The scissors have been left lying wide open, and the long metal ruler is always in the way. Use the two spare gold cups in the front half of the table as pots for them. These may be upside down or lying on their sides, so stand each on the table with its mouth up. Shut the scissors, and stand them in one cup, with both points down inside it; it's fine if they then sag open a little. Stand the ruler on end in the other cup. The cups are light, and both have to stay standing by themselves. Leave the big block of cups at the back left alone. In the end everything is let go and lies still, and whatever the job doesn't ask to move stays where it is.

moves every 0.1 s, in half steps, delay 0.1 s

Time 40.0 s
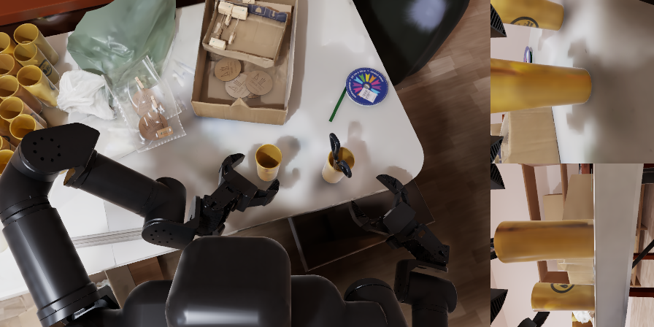C572 R567761320434499575425499434095e584733198 L508755330551557565422500562094e406673304

L476440469
L486462482
L496484495
hold
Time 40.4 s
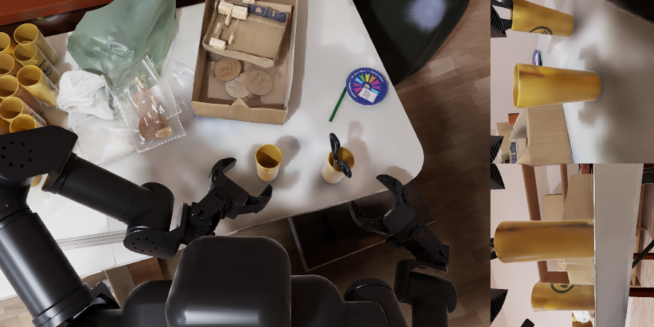C572 R567761320434499575425499434095e584733198 L504747324551557564422500562094e401667300

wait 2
L496500502e498496499
L484508505496496505500e498490496
L464518510493492509500e495482494
L444526517492488514500e491474488
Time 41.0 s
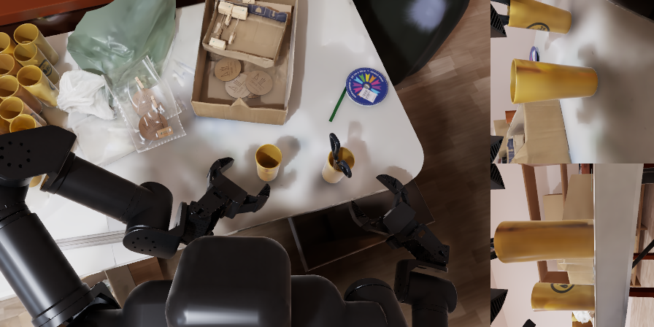C572 R567761320434499575425499434095e584733198 L502748325549559564421499561094e400665300

L424532522491482515500e489466484
L405534525487476517500e487458480
L386534526484472521500e484452475
L370528528484466521500e483448469
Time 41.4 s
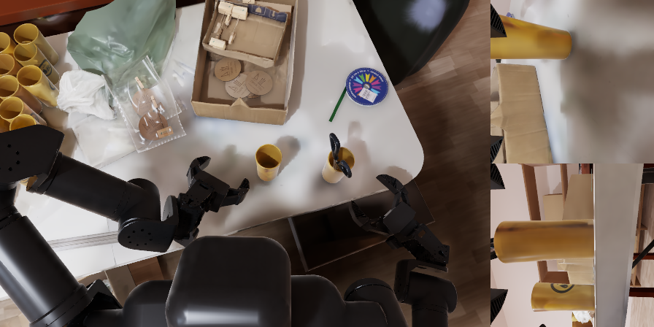C572 R567761320434499575425499434095e584733198 L485755329532570564413495549094e398659297

L354522526484460521500e483444464
L340514520484454518500e480442457
L333506513483448515500e478442450
L328498501485442513500e479444446
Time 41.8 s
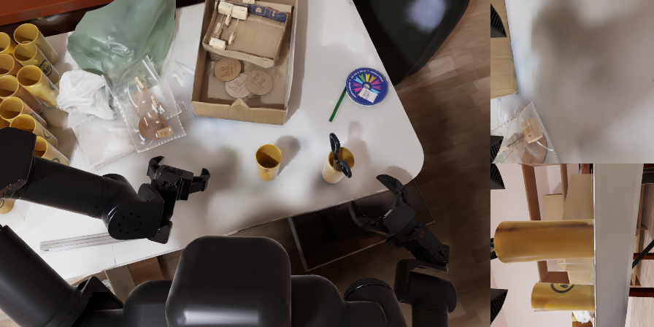C572 R567761320434499575425499434095e584733198 L459760333507579560404488526094e395649290

L329488489485438509500e478444440
L333482474486436505500e477448432
L340476465490432500500e475452428
L353476452491430495500e478458424
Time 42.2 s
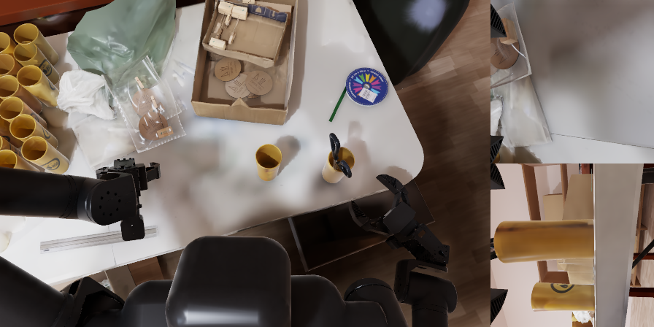C572 R567761320434499575425499434095e584733198 L420758329474586543404482479094e390637277

L371476441493428492500e477464422
L390478433496428489500e478470420
L409482427498430483500e478476417
L428484426499430479500e479482416
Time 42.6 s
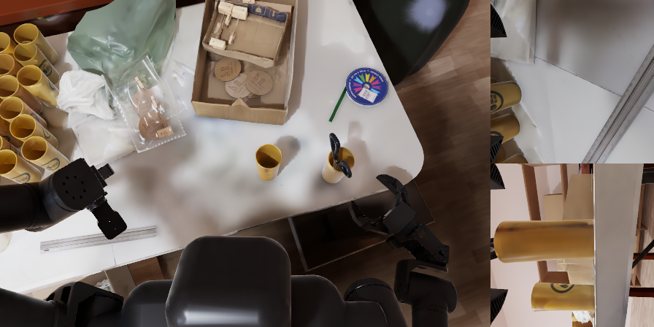C572 R567761320434499575425499434095e584733198 L395755316464591521426486435094e385630262

L447488428500432477500e481488420
L465492435503436477500e482494425
L478496440503440477500e484500429
L493500444502446474500e486504433
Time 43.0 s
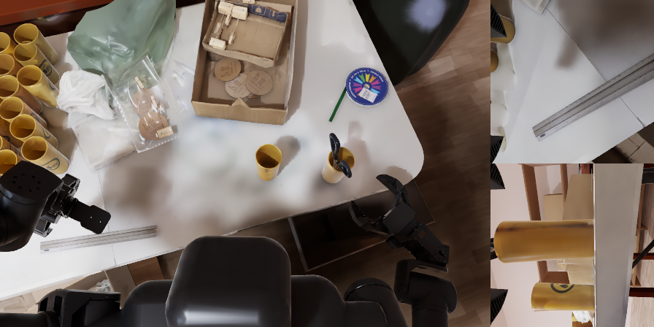C572 R567761320434499575425499434095e584733198 L386753301473596505463494407094e382628246

L503502454504450475500e487508439
L509502462503456477500e488510447
L513504470503462480500e490512454
L516504477502468481500e491512463
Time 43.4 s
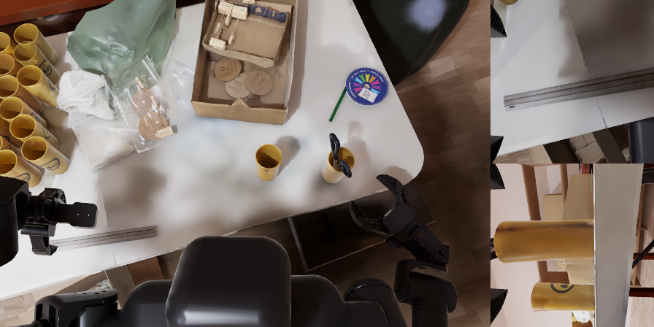C572 R567761320434499575425499434095e584733198 L387754292490599500496499400094e379630235

L515502481502474484500e493510469
L510500490501482488500e496508476
L506500495502490494500e497504488
Le498502496
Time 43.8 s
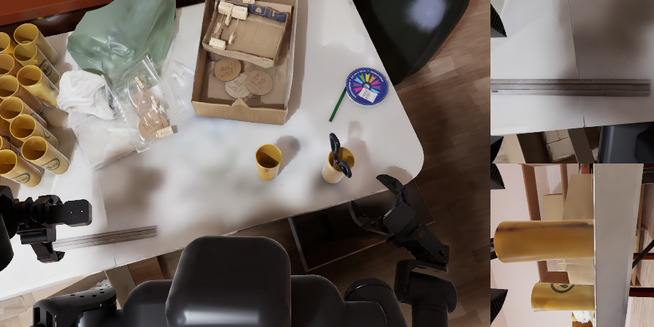C572 R567761320434499575425499434095e584733198 L390754288499600500512500401094e378631229

hold
hold
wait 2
L501508498e494508505
L507528498497502500500e476528514
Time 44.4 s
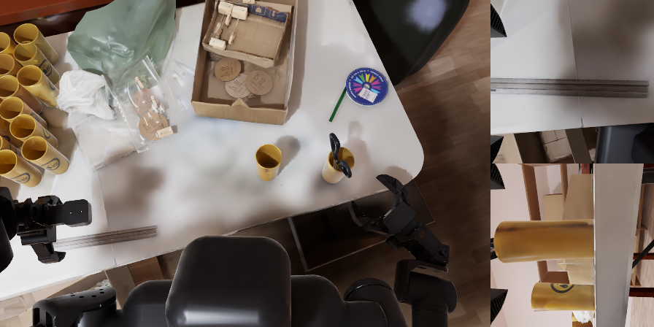C572 R567761320434499575425499434095e584733198 L390754288500600500514501401094e377633229

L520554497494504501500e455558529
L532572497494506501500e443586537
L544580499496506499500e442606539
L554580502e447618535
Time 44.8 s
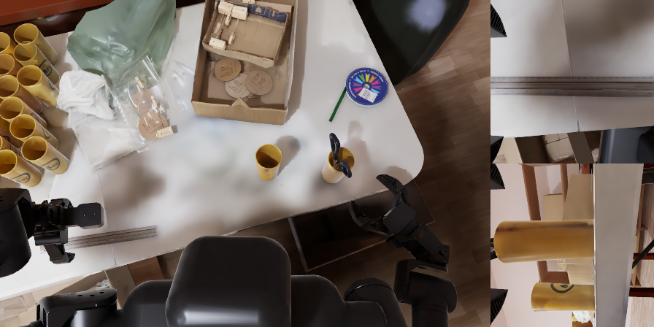C572 R567761320434499575425499434095e584733198 L392763288498600498512499401094e370642233

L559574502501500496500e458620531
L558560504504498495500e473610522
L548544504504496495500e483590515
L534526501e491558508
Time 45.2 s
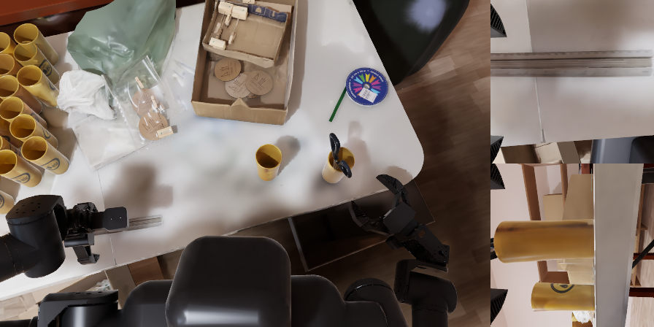C572 R567761320434499575425499434095e584733198 L402779289499600499512499401094e361666239

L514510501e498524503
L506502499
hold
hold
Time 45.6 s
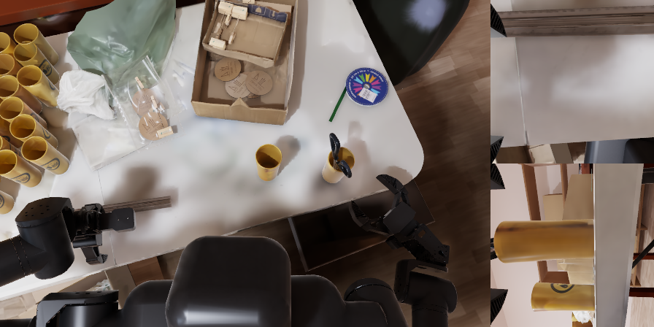C572 R567761320434499575425499434095e584733198 L405781289500600500513500401094e361672240

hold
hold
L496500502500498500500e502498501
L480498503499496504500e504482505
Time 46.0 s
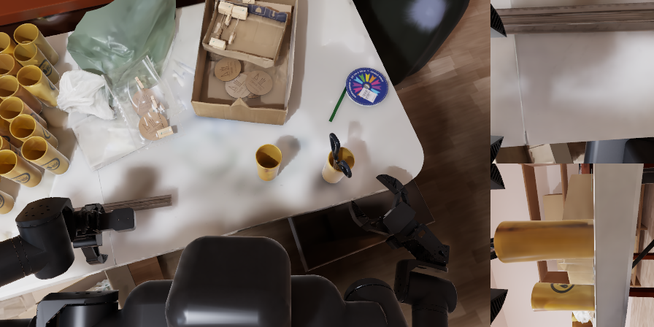C572 R567761320434499575425499434095e584733198 L405781289500600500513500401094e361671241

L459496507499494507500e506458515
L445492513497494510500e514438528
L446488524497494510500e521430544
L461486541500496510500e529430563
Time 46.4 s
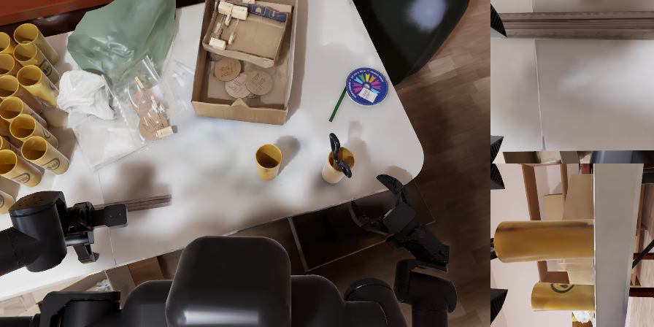C572 R567761320434499575425499434095e584733198 L398780290496600498517499401094e363663245

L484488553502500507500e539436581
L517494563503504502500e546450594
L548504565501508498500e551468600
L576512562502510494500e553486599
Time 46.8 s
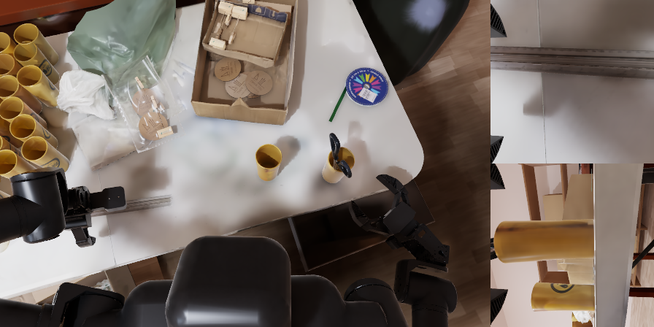C572 R567761320434499575425499434095e584733198 L398778301493600499518500402094e370652260

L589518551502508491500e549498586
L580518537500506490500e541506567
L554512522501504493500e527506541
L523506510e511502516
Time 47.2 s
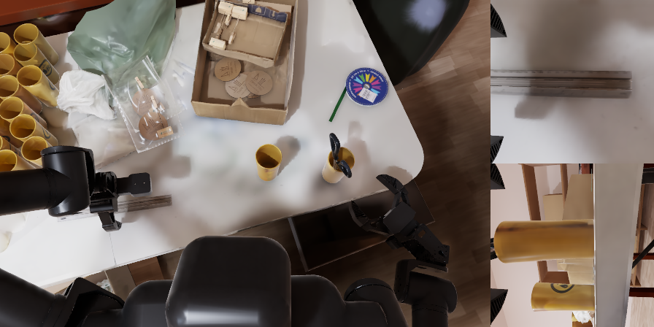C572 R567761320434499575425499434095e584733198 L413781309499600500513500401094e379651275

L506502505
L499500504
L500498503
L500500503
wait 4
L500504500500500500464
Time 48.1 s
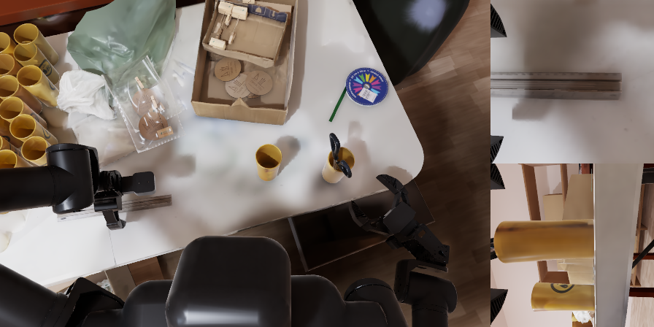C572 R567761320434499575425499434095e584733198 L415781310500600500513500401094e380651277

L498510499500500500464
L498514499500500500468
L497514500500500500482
L498512499500500500495
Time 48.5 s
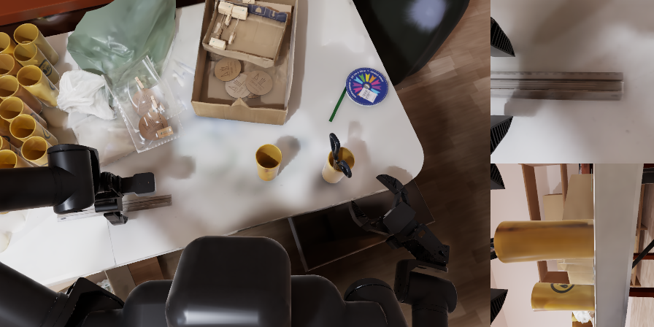C572 R567761320434499575425499434095e584733198 L415783310500600500513500401061e380652278

L498508499
L500504500500500500483
L500502503500500500483
L500502500500500500471
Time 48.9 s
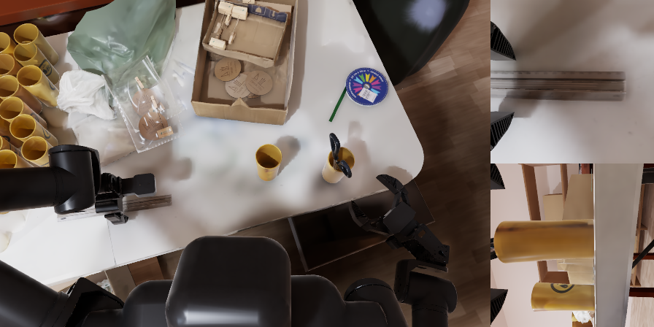C572 R567761320434499575425499434095e584733198 L415784310500600500513500401051e380653278

L500500500500500500479
L500500500500500500460
L501500498500500500468
L498488496500500500476
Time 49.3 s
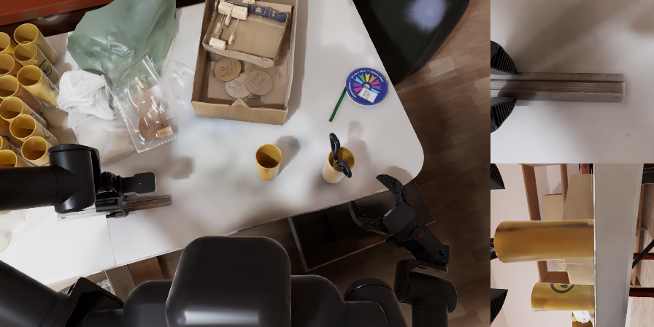C572 R567761320434499575425499434095e584733198 L415784311500600501513501401016e380653278

L498482493497500500493
L500464497
L498454499
L498470499
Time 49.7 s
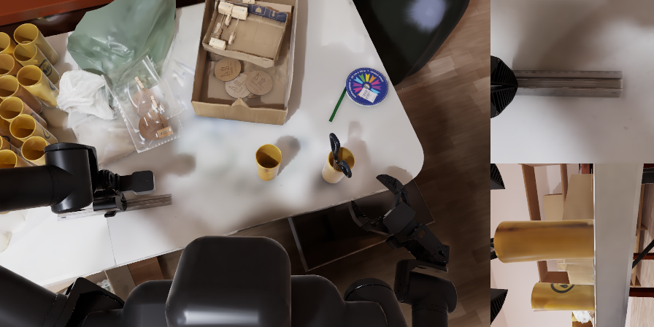C572 R567761320434499575425499434095e584733198 L415779310500600500513500401000e380650276

L500490500
L500500497
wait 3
L498516499500498500540
L499532502500498500540
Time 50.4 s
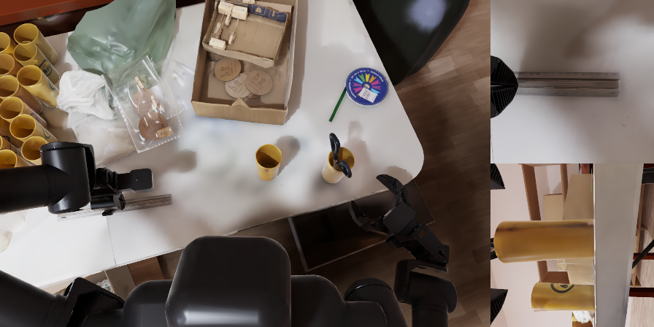C572 R567761320434499575425499434095e584733198 L415776310500600500513500401003e380648275

L499540502500500500540
L500538503500500500533
L499528502500500500521
L500518503500500500512
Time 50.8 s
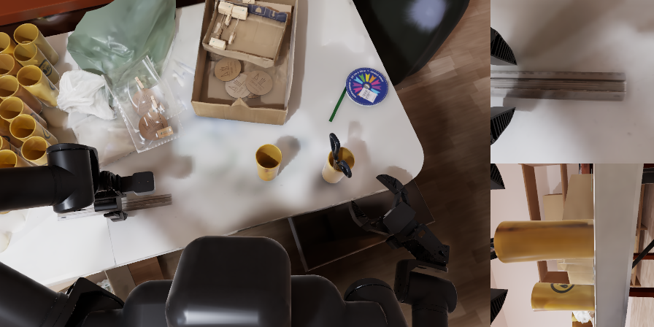C572 R567761320434499575425499434095e584733198 L414783310500600500514500401045e380652278

L500508503501500498489
L500502503501500498486
L499500502500500500472
L500500503500500500479
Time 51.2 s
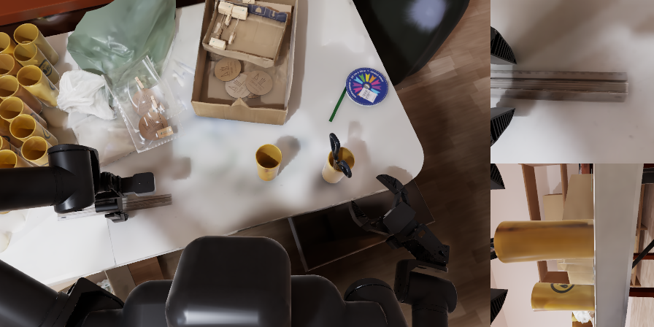C572 R567761320434499575425499434095e584733198 L414785311500600500514500401044e380654279

L500500500500500500460
L500502497500500500468
L500492497500500500469
L500482497500500500469
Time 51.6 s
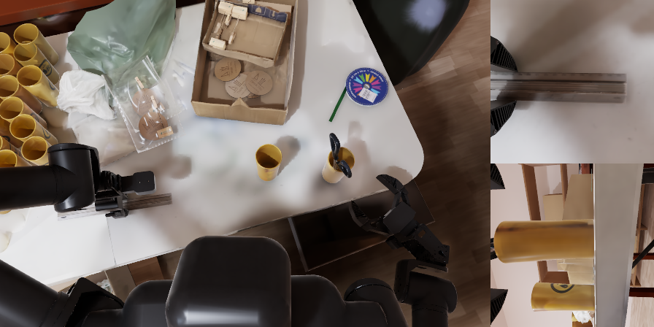C572 R567761320434499575425499434095e584733198 L415784311500600500514500401031e380653278

L501464498500500500470
L500454500
L500468503
L500488503
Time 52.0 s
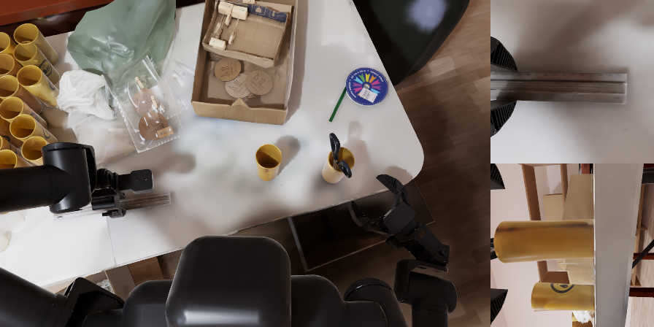C572 R567761320434499575425499434095e584733198 L415778311500600500513500401031e380650275

hold
hold
L503472500500500497490
L506446499498502496490
L520418510501506486490
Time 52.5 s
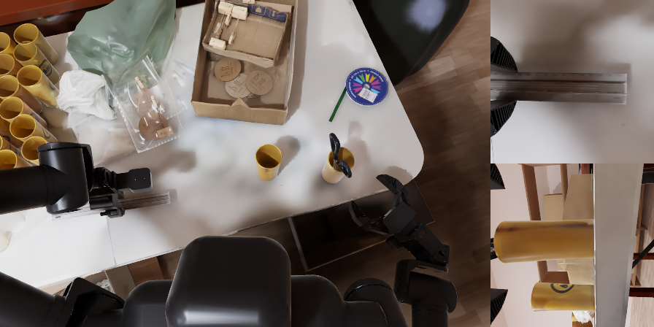C572 R567761320434499575425499434095e584733198 L415774310501600499513499401031e379647272

L531402512501508473490
L545398517502508468490
L554402519502508468490
L555414520502508471490
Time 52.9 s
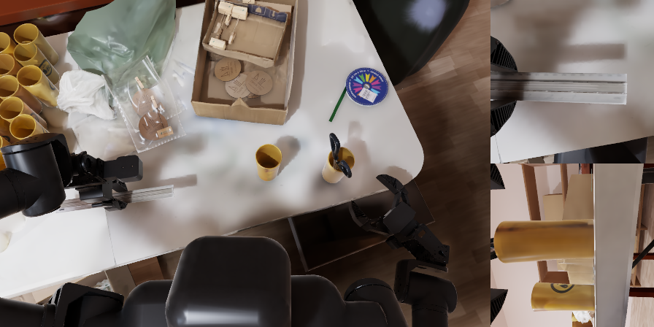C572 R567761320434499575425499434095e584733198 L421758311517598496508495400031e375642259

L554424519500506474490
L552438518499506479490
L548446520502506481490
L546454516501506483490
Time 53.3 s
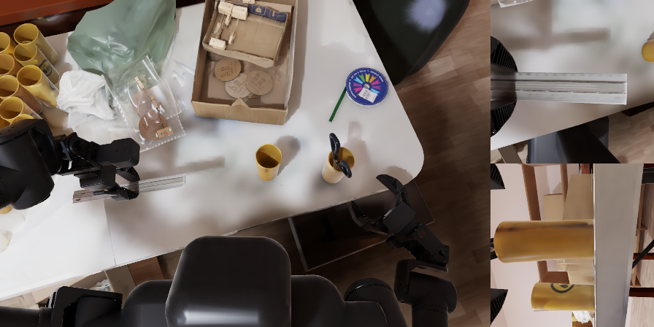C572 R567761320434499575425499434095e584733198 L434742313536593493501493400031e373642254

L547456514501504483490
L550456514501504483490
L551458512501506483490
L553460513499506484490
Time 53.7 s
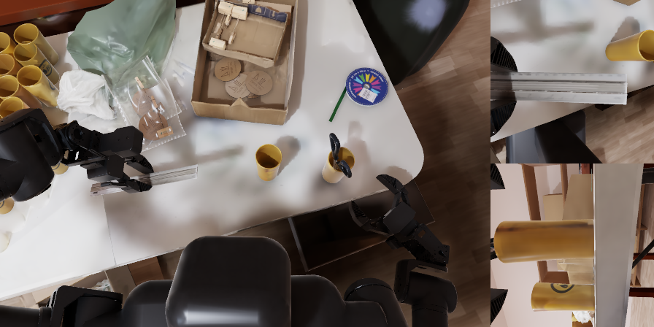C572 R567761320434499575425499434095e584733198 L442734315546589492497492400031e373643255

L553462513498506483490
L553464513499506484490
L553464513499504484490
L553466513499504484490
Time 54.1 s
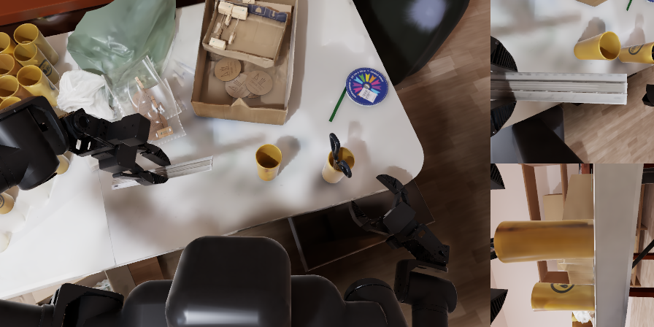C572 R567761320434499575425499434095e584733198 L453727317556582489493492401031e374643258

L555468514499506484490
L556470513499506484490
L556470513499506484490
L557470514499504484490
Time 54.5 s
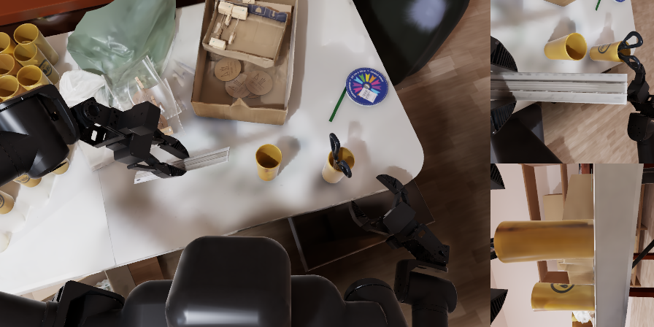C572 R567761320434499575425499434095e584733198 L466719319566574485488492401031e377642264

L559472515499504484490
L559474512501506483490
L559474512501506483490
L560476514498506483490
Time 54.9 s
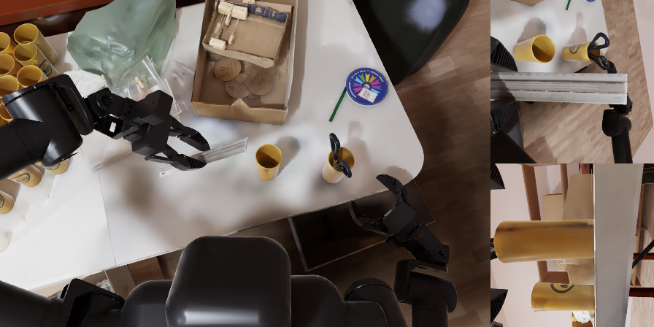C572 R567761320434499575425499434095e584733198 L478713322574565483483493402031e381642271

L561476512498506483490
L561480512499504482490
L563480513499504482490
L561482512499506482490
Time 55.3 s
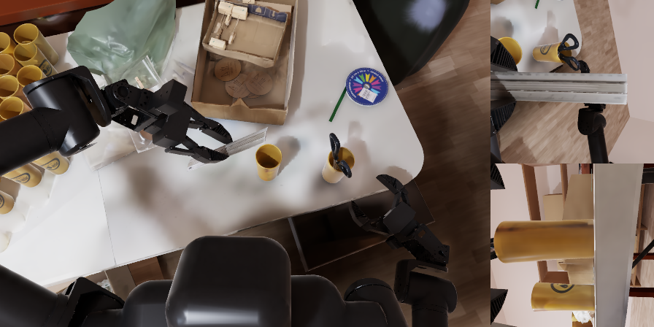C572 R567761320434499575425499434095e584733198 L490709324581555479479494402031e385644278

L563482513499506482490
L563486513497506480490
L564486512497506480490
L564490512499506479490
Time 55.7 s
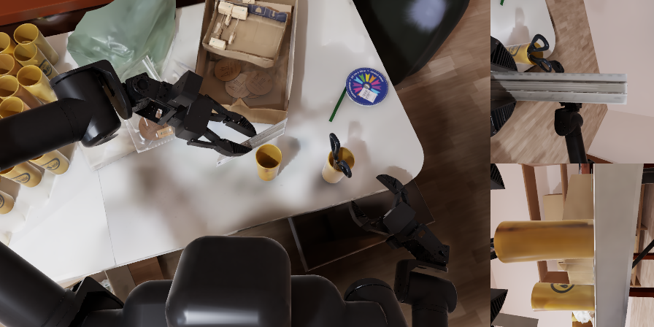C572 R567761320434499575425499434095e584733198 L502705326587543475474496403031e391648286

L561492512499506479490
L538498509498504486490
L532498507500504490490
L534496509500504490490
